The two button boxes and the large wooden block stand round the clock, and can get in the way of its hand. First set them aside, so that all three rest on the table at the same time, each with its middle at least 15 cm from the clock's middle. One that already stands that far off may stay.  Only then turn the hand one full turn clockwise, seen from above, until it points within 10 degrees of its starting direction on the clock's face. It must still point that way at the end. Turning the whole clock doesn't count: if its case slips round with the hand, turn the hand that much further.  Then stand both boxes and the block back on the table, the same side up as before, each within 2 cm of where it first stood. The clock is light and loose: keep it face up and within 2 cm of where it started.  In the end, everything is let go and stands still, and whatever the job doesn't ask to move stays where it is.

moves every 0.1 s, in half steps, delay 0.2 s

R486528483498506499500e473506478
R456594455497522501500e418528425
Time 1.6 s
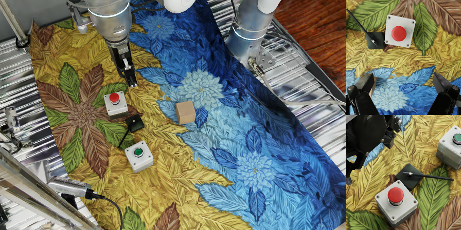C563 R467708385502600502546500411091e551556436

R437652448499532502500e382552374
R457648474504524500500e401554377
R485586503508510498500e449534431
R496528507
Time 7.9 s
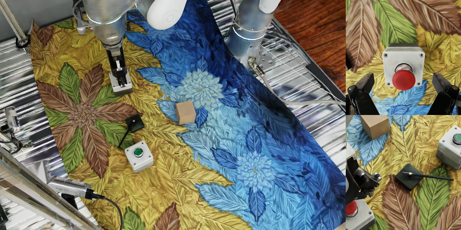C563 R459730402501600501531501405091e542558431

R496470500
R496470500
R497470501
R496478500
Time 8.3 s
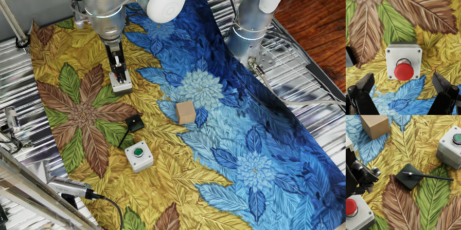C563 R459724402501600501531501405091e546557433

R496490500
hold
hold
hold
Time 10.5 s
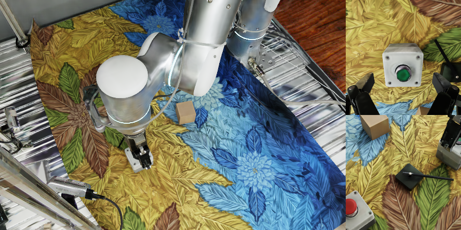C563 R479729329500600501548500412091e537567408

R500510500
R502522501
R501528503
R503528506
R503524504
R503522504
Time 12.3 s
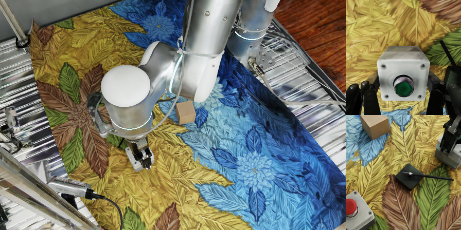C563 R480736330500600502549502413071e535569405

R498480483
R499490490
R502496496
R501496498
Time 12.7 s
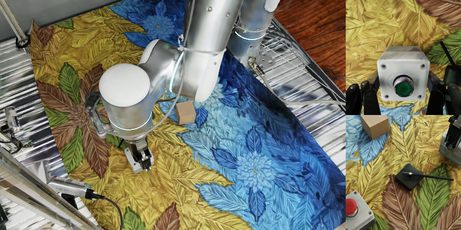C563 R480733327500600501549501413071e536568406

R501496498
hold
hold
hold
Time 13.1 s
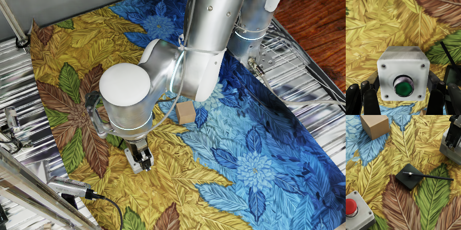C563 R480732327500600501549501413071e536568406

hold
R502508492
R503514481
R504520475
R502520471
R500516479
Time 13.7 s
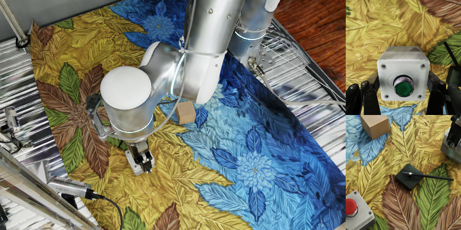C563 R481734324500600501549501413071e536569404

R499514490
R497512496
R496508500500500500520
R497504501500500500520
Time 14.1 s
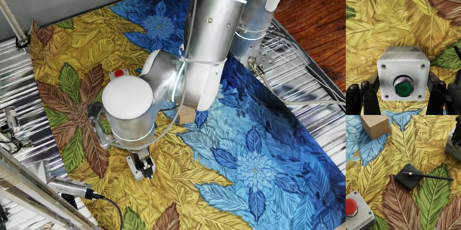C563 R481736322500600501549501413071e535571402

R496488498500502500520
R496476498500502500514
R496466495
R496464495
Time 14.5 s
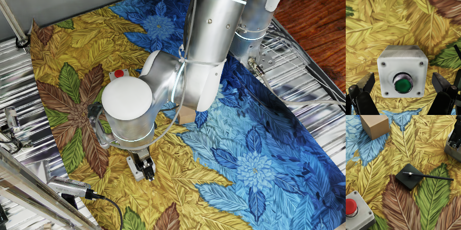C563 R481735322500600502548501413090e535570402

R495472497
R494472499
R496470500
R495466497
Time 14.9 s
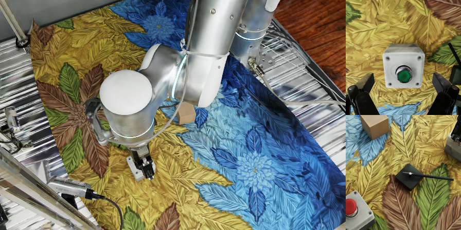C563 R481729322500600502548501413091e537568405

R496466495
R495468497
R496468498
R495468497
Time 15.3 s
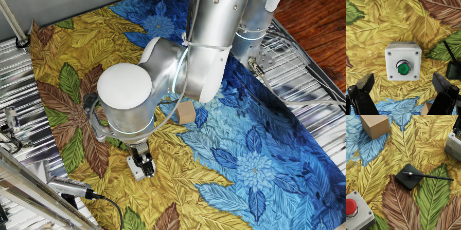C563 R481723322500600502548501413091e538566407

R495478497
R495490497
hold
hold
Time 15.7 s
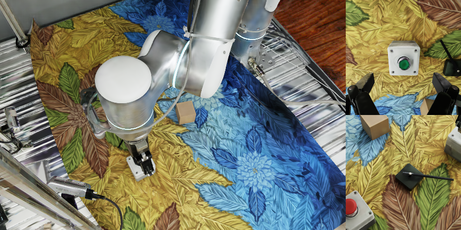C563 R481719321500600501548501413091e539565409

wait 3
R493506512500496500500e498500504
R481522542500490500500e492498514
R468540583500484500500e486496526
R465556622503478499500e482494538
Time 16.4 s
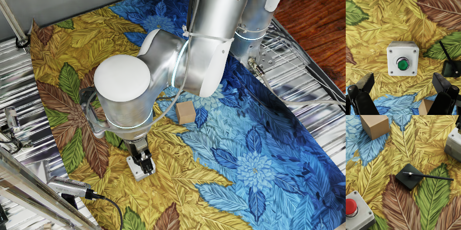C563 R479720323500600500553500415091e539565411

R470564646503474499500e482494545
R481564651503474499500e483492548
R496558646504478497500e487494545
R506546617502482496500e492494536
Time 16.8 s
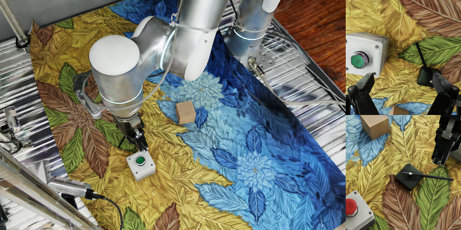C563 R472731347498600500569501428091e536564417

R509528576501490498500e496496525
R506512535e499498511
R505502507
hold
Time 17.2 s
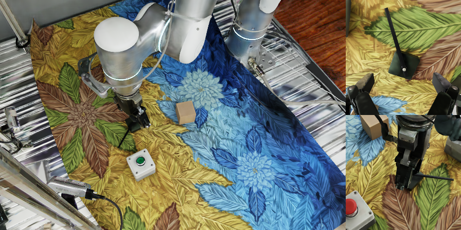C563 R473737363500600501575501434091e534563423

hold
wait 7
R500500500500478500460
R500500500500456500460
R499502502500430500460
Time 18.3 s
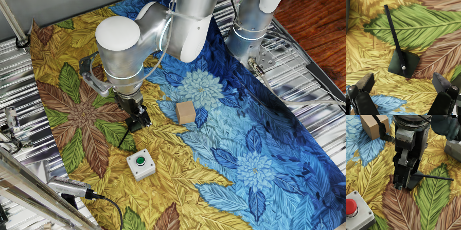C563 R473737362499600501580501440090e534563424

R501504503501410498460
R503504504501406498466
R502504501501406498476
R504504502501406498491
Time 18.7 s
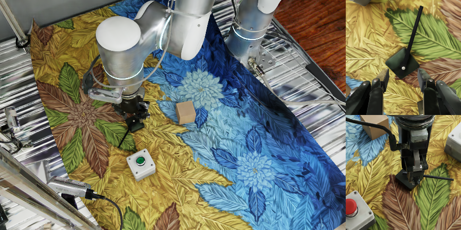C563 R472737362499600501600501501032e532564427

R504504502499406497500
R504504502499406497500
R504504502501406498500
R504504502501406498500
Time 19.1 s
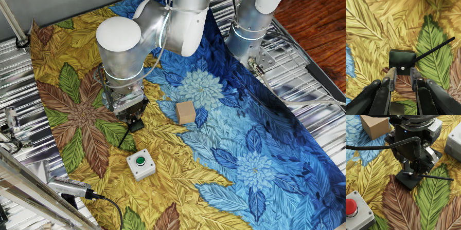C563 R472737362498600500573501569024e528565432

R504502500499406497500
R504502502499406497500
R502504501499406497500
R502504501499406497500
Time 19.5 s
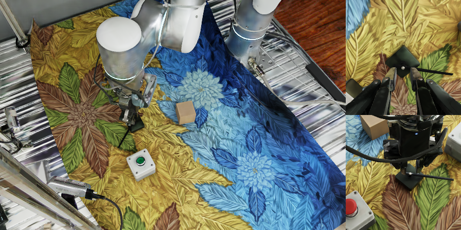C563 R472736362499600500506500600024e524566438

R502504501498408499500
R504502500498408499500
R506504501501406498500
R506504501501426498500
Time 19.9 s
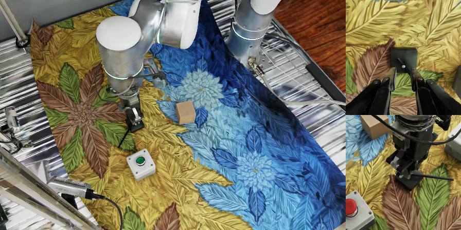C563 R472736362499600499436500577024e520569444

R503502499499448497500
R501506503499476497500e467528544
R499508502e465530543
R505510498
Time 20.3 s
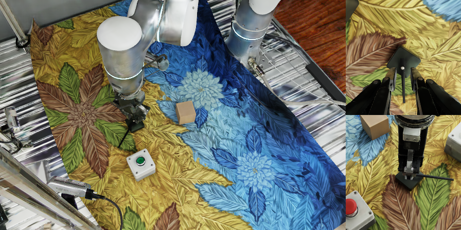C563 R472737362499600500411499545024e517571449

R504510500
R500508500e478522524
R499508502e474526531
R504510500
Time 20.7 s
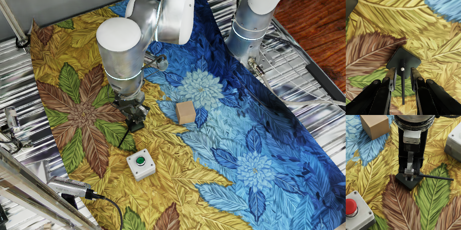C563 R472738362499600500411499545024e513575453

R502508501
R499508502
R498508504e479524525
R498506504e477528530
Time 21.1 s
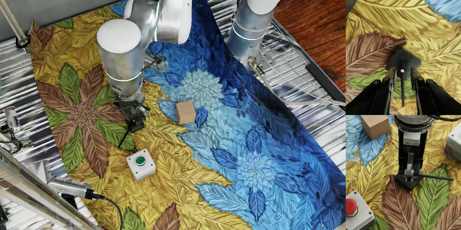C563 R473739362500600499411501545024e510578457

R504506500
R501506498
R499508502
R499506502e484522521
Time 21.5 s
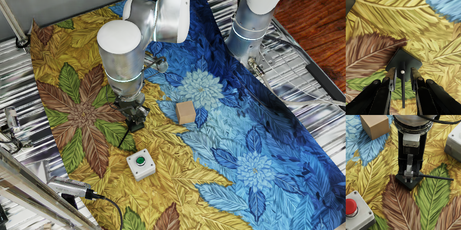C563 R473740362500600499411501545024e507581461

R498506504e484520521
R503504499
hold
hold
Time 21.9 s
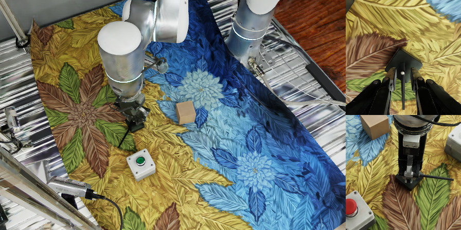C563 R473741362500600499411501545024e506583462

R498502504
R498502504
hold
R499502502500500500476
R499502502500500500476
R500502500500500500478
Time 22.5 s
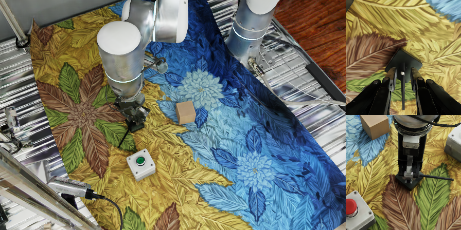C563 R473741362500600499411501545014e505584462

R500502500500500500494e493508508
R500502500500500500494e493508508
R502502501500500500494
R501504503
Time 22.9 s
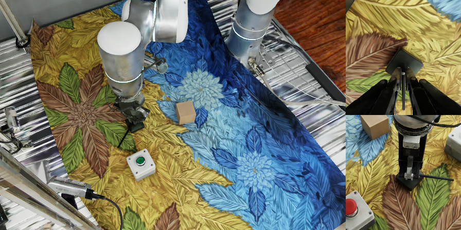C563 R472741362500600499411501545006e505584463

R503504504
R504506505
R503508506e488518518
R505508507e486522522
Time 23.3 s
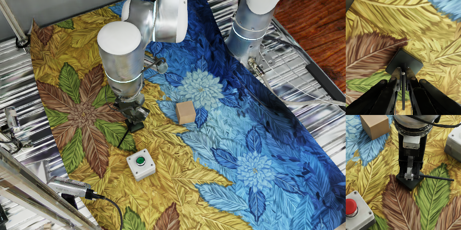C563 R472741362500600499411500545006e505585464

R508508507499540497494
R507508508501580498494
R505508507501588498494
R505508507503588499494
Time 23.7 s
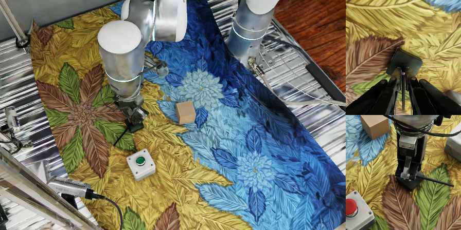C563 R472741362500600498429501571006e505585464

R506508510503548499494e513480473
R506506510503506499494e507488483
R506506510
R507508508
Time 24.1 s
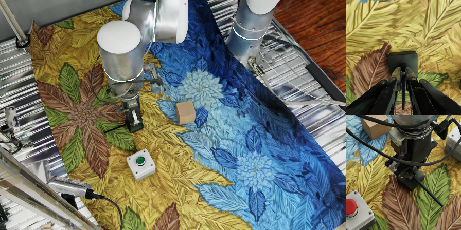C563 R472741362499600498461502592006e507582460

R505508507
R505506507
R505506507
R505506507
R505508507
R505508507
R505506507
R505506507
R505506507
R505506507503522499494
R505506507503544499494
R505506507503572499494
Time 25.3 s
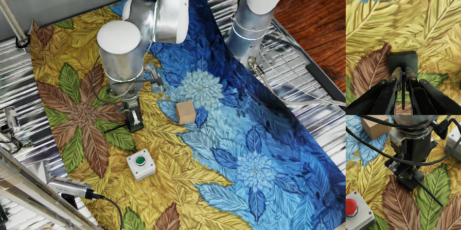C563 R472741362499600498469502595006e508581459

R504506509503596499494
R504506509503600499494
R504506509502600501494
R504506509504600500494e529472452
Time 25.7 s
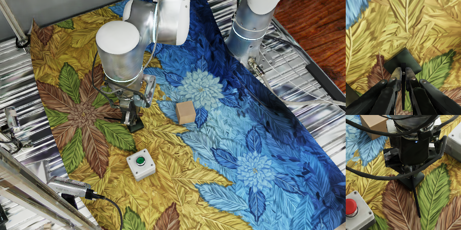C563 R472741362500600498536502593006e510577454

R506506510504598500494
R504506509504598500494
R504506509503598499494
R504506509503600499494
